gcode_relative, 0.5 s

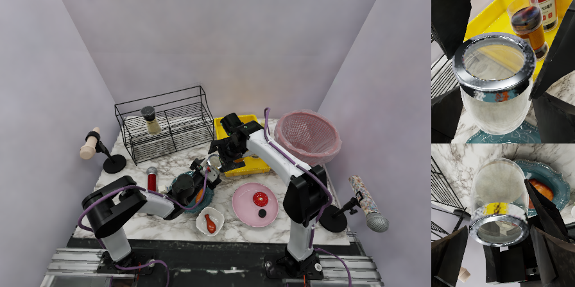R 344 -13 176, 18 33 -93, -88 -37 -30, 82. L 349 7 129, 83 -55 -4, -52 -76 -39, 82. Camera -104 -24 846, 63 1 -78, 2 -100 0

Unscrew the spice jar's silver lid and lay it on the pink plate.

T1 G91 G1 X-1.3 Y-0.4 Z0.8 A0.4 B0.1 C0.0 S26.9
T2 G91 G1 X0.2 Y0.4 Z-0.9 A0.2 B0.1 C0.1 S41.9
